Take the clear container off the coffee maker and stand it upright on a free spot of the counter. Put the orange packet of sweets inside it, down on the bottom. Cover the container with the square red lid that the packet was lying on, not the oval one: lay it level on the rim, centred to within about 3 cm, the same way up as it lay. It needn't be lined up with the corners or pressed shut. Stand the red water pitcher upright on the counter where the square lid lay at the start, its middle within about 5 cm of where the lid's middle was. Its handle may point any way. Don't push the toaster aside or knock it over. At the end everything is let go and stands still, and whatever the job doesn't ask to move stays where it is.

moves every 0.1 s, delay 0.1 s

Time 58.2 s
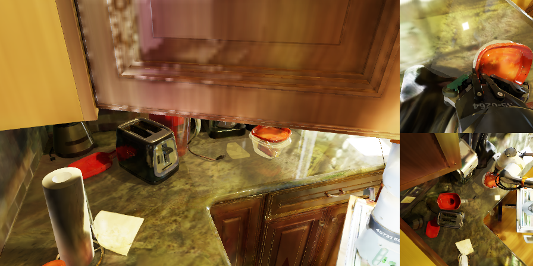C529 R588646525503600498428501431010e620530422

R498512501502500503491
R498513501502500504491
R498512501501500504491
R498510500501500504491
R498508501502501503491
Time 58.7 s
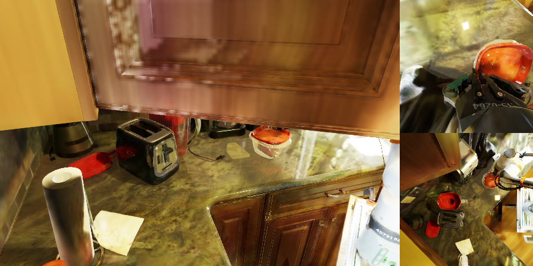C529 R588648525503600498428501431010e619530423

R499507501502501503491
R499507501502501503491
R499507501502501503519
R499507501502501503519
R499506500501500503518
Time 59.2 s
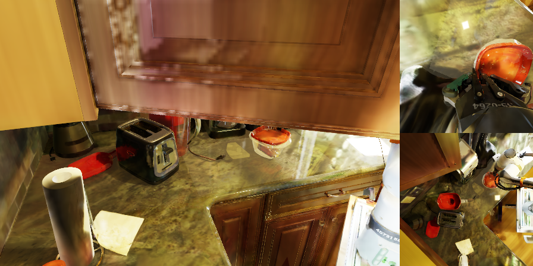C529 R588649526502600499427501431015e619530423

R498503499500500502508
hold
hold
hold
hold
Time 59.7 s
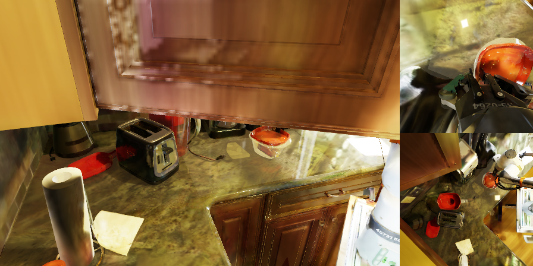C529 R587650525500600500427500432028e620530423

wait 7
R500485500
R499472500
R488456499502499502522
R477444496503498503522
R467449494504497504519
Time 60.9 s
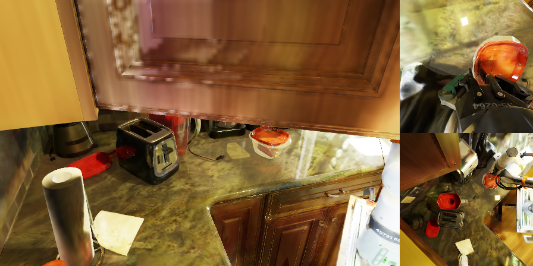C529 R585644527497600502428499431036e621529421

R461459492504497505510
R459470491504498505500
R471484493502500503500
R470486495503500504500
R466485498504500505500
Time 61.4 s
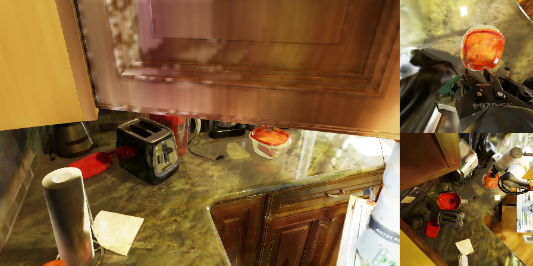C529 R572630525490599507432499427051e624527415

R459481498505499506500
R469485498504500504500
R467484498504500505500
R465483499504500506500
R459480498505500507500
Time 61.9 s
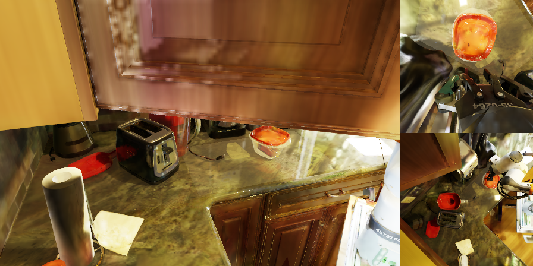C529 R559624524483598512434498425051e623526414

R469484498504500505500
R467484498504500505500
R464483498504500505500
R458480499505499506500
R468485499503500505500
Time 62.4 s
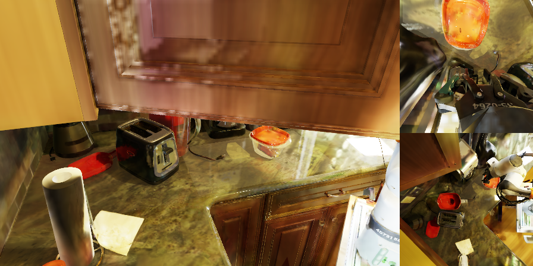C529 R547618523475595518437498422051e622526413

R466485499503500505500
R464484500504500506500
R457482500505499507500
R466487500504500505500
R465488500503500505500
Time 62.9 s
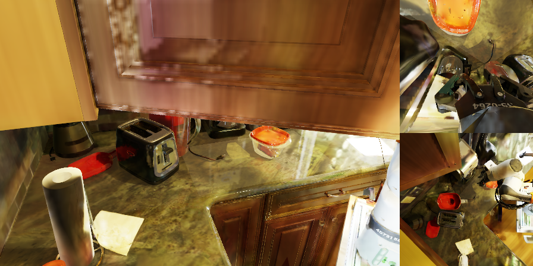C529 R534611522467592523440498420051e621526412

R462488502504500505500
R455486503504499506500
R463492504503500504500
R461493505503500504500
R457494507503500505500
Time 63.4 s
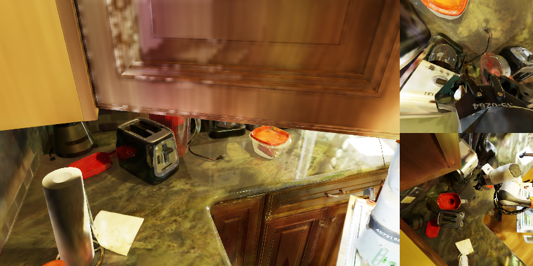C529 R522605521460588526442498418051e619527412

R451492508504499506500
R460496507503500504500
R458497508503500504500
R455497509503500504500
R449495510503499505500
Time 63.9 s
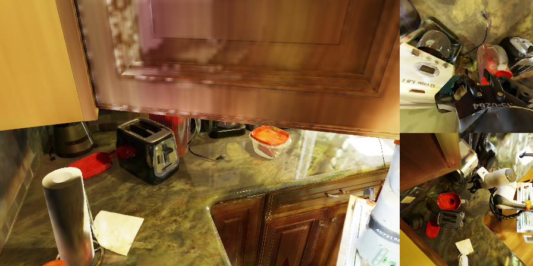C529 R509601521454584530445499417051e614529414

R444497511503499505500
R442499512503500505500
R444501513503500504500
R455503512502500503500
R460504512
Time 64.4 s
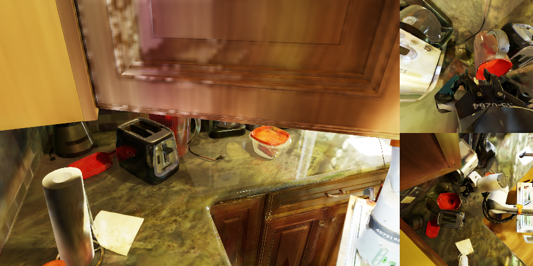C529 R492598523449580532447500415051e607533418

R465504511501501502500
R467503510
R470504508501501502500
R473504507
R476505507
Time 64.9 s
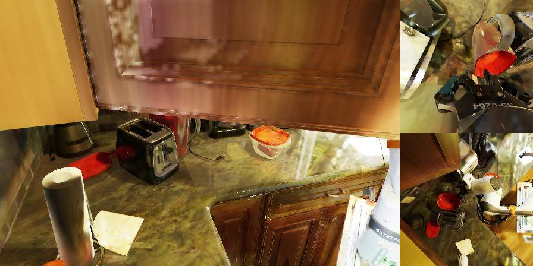C529 R483598525446578532448500415051e601537422

R479505506
R480505506501501501500
R480505505
R481505505
R484505504
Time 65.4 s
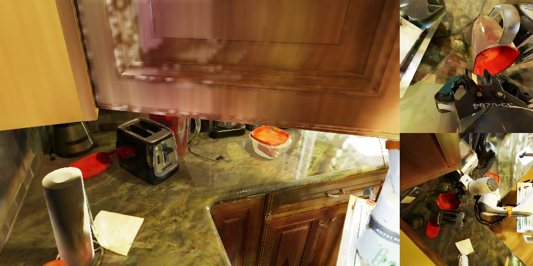C529 R478598526445577533448500414051e598539424

R486505503
R489505503
R490505502
R491505502
R492506502
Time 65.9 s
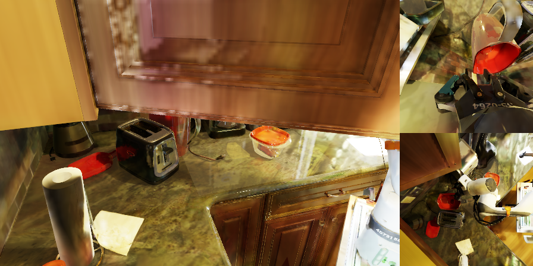C529 R477598527445576533448500414051e597540424

R493506502
R496504502
R498502502
R501500502
R502499501
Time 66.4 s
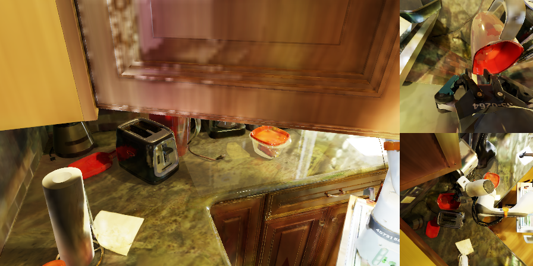C529 R474600527445577534447500415051e595542425

R502499500
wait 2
R501500498
R501500499
hold
R502500499
hold
R493508504500498500500
R484517508500497500500
R479524511500496500500
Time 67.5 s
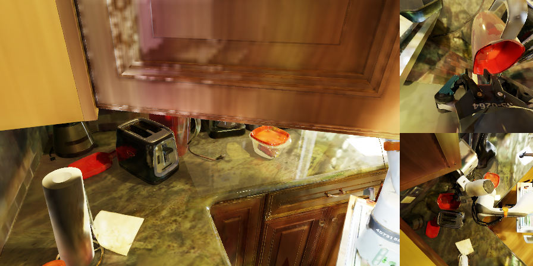C529 R474600528446577534447500415051e595542426

R476529513500495500500
R481530511500496501500
R486528510500497502500
R490526508500497502500
R492524506500497503500
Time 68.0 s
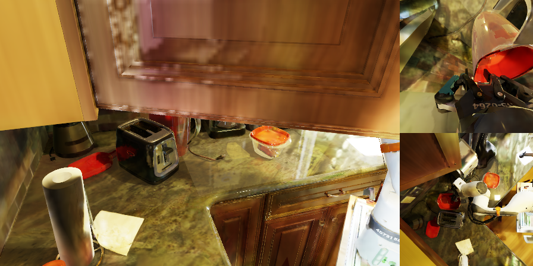C529 R470611530447578532449501414051e590548429

R493515505501498503500
R494507504501498503500
R495502503501498503460
R495499503501498503460
R495498503501498503460
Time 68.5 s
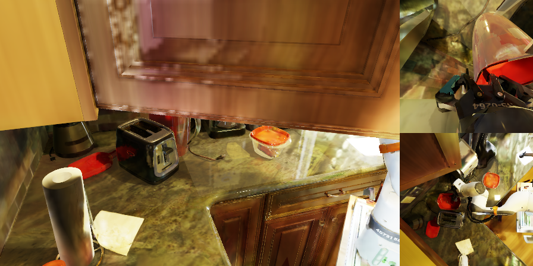C529 R469616530447578532449501414042e589550431

R496498503501498503464
R496499503500499503473
R498500502500499502483
R498501502500500501493
R498501501500500501494
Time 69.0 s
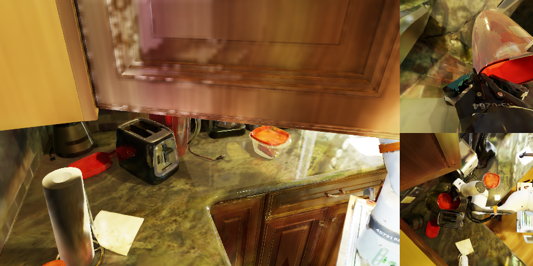C529 R468616531444577531451500413007e589551431

R499501501500500500494
R499501501500500500494
hold
hold
hold
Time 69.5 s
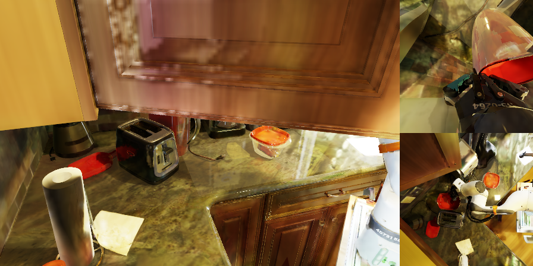C529 R468616531444576532451500413007e589551432

hold
R504492498
R508484496
R513475494
R516466491
R516467491
R515471489
R514478489
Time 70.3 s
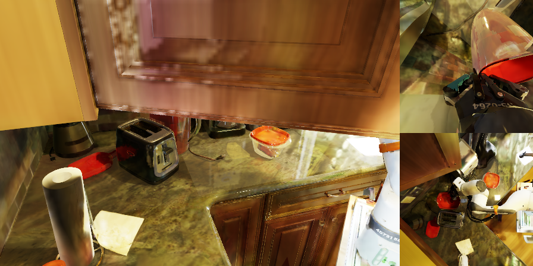C529 R468612532443576532451500413007e590550431

R513483489
R512485489
R512485489
R511484491
R509485493
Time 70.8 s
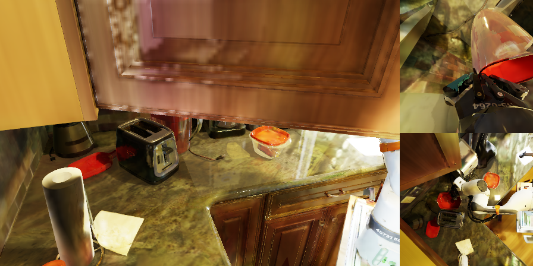C529 R470611531444577531451500413007e591548430

R506488496
R503494498
hold
R498503501
R497503502
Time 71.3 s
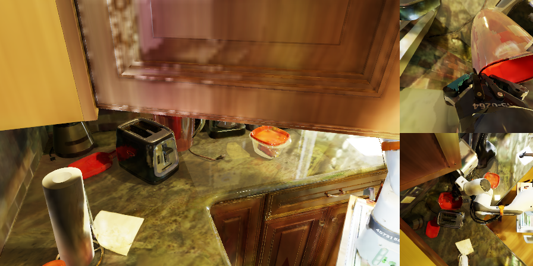C529 R473607529444577531451500413007e594545428

R496501502
R496500503
R496500503
R496500504
R496500504
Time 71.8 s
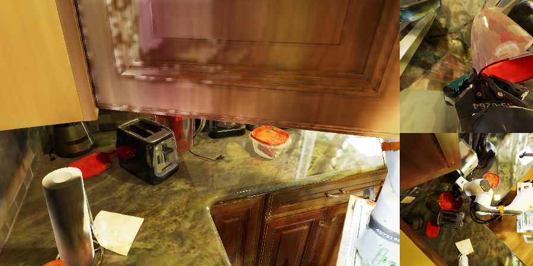C529 R473607528444577531452500413007e593545428

R496500504
R496499504
R496499503
R496499503
R497499502
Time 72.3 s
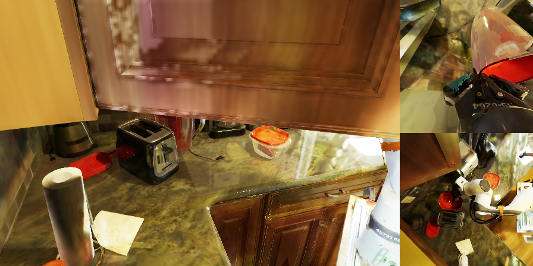C529 R472607529444577531451500413007e593545429

R498499502
R500499501
hold
hold
hold
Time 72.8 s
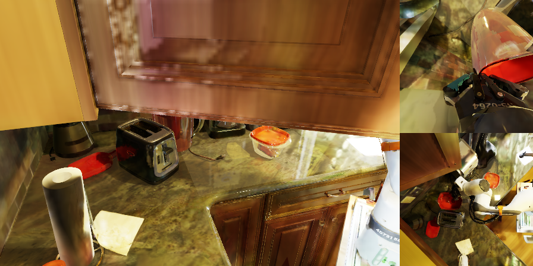C529 R472607529444577531451500413007e593545429

hold
R513499493500503500494
R525499487500506500494
R538499479500509500494
R549498471499510499494
R551497467498510499494
R555497463498510499494
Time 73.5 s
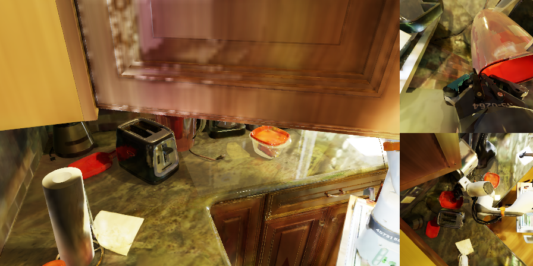C529 R477607528446575538443501418007e596542425

R557498460498510499494
R554499460498509499494
R554501457498510500494
R554501455498510500494
R551501456498510500494
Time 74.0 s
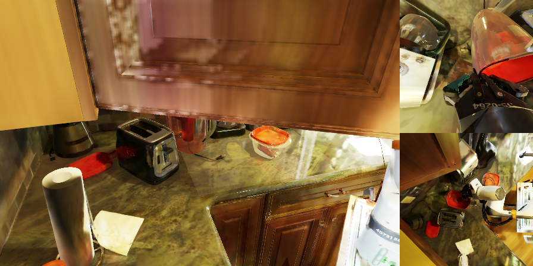C529 R492605520453576545432502426007e605532415

R549501453497510501494
R547501451497511501494
R543500452498510501494
R541500449498511501494
R539500446498512501494
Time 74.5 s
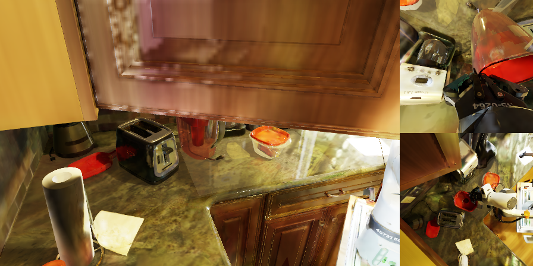C529 R504606508459575552422501437007e618526408

R536500448497512500494
R532501446498513499494
R529501445498514499494
R526501450499513499494
R523503452500512498494
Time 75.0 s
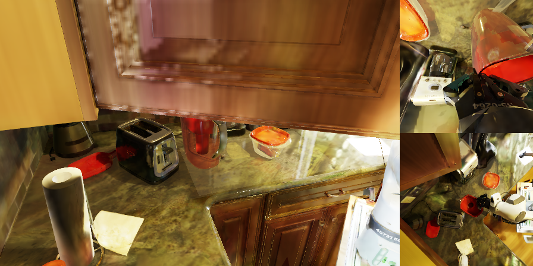C529 R510607491467576556413498451007e628523402

R521504458501512498494
R519504466501510498494
R518507475501508498494
R517509482501506498494
R518507489501504498494
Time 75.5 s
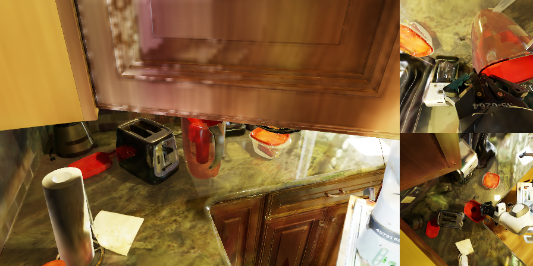C529 R511609478474577559407497462007e631523397

R517508492501502497494
R516508494502501497494
R515508495502501497494
R514506496502501497494
R513507496501500497494
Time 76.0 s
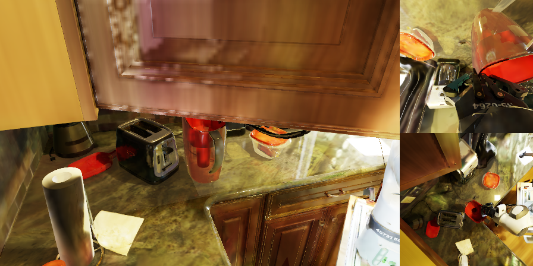C529 R513613476475577559406497465007e631523397

R512508497
R511509498
R510510498
R509508498
R508505497
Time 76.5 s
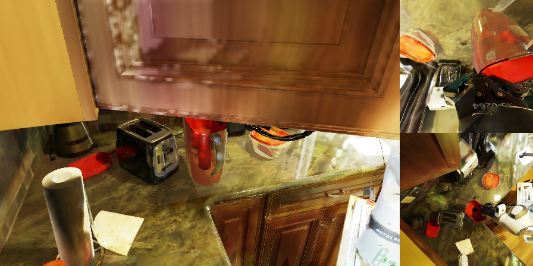C529 R514615476477577559406498465007e630523397

R508503497
R508503497
R508503497
R508503497
R508503497
R508503497
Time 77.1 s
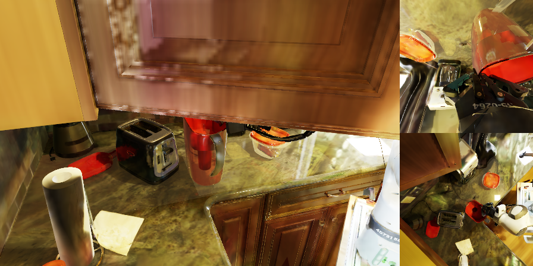C529 R514615476477577560406499465007e630523397

R508503498
R507503498
R505502498
R502502498
R501502498
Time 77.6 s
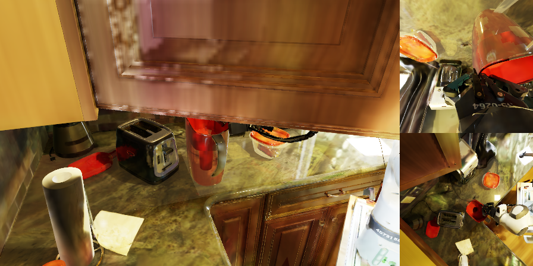C529 R516616475477577560406499465007e631523396

hold
hold
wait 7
R499502500500500500534
R499502500500501500534
R499501500500501500531
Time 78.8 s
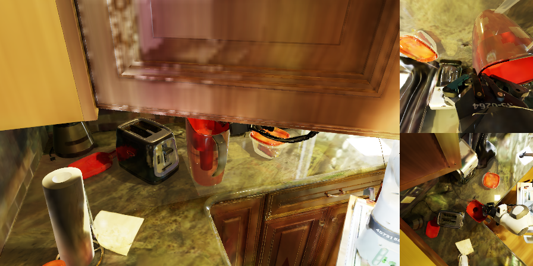C529 R516616475477577560407500464013e632522396

R498499502500501501522
R498498503500501501513
R499498503
R498498503
R498498503
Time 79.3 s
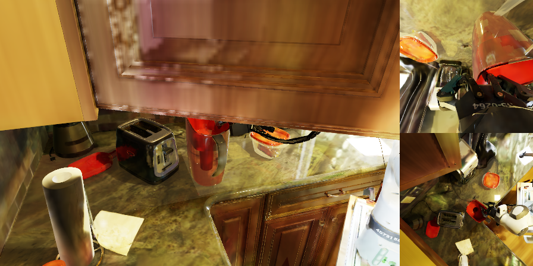C529 R516617474477577560407500464041e632522396

R498498503
R499498503
R499499502
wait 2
R499490500
R499480500
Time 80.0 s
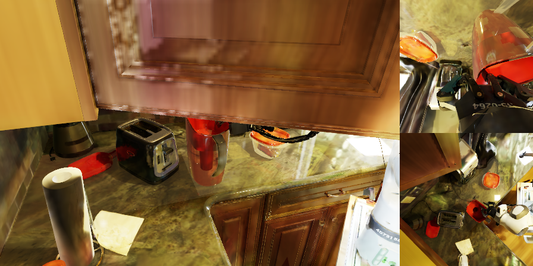C529 R516616475477577560406500465041e632522396

R500468499
R503459498
R508452490500499498540
R511449483500499497540
R514447475500499497540
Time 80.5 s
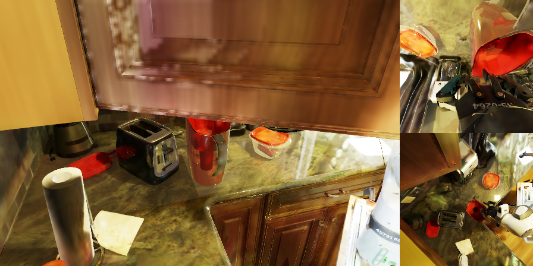C529 R514604476476576560406498466048e635522394

R517446469500499497536
R515462474500499497527
R513478481500499497518
R510493489499499497509
R508501493499499497500
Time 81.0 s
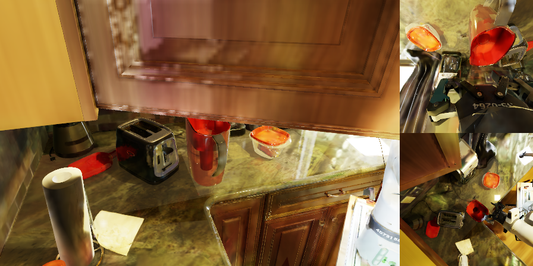C529 R517588470476575561406498466089e643523390

R507503493498499497500
R507503494499499497500
R506502494499499497500
R505501495
R504500496
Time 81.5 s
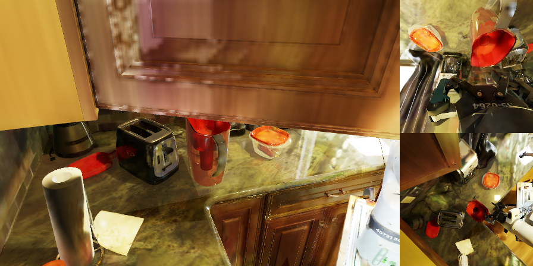C529 R518589469477576561406500466089e644523390

R503499497
R502500498
hold
hold
hold
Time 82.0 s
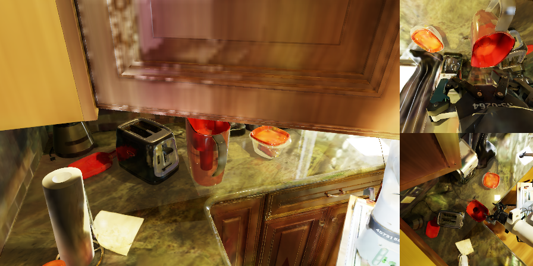C529 R519588468478577560406500465089e645523389

hold
hold
hold
hold
hold
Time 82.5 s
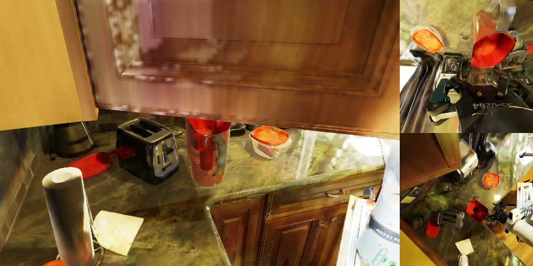C529 R519589468478577560406500465089e645523389

hold
hold
hold
hold
hold
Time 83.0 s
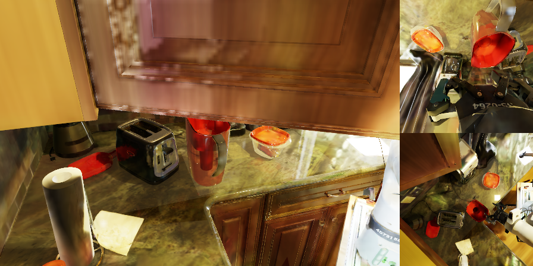C529 R519589468478577560406500465089e645523389

hold
hold
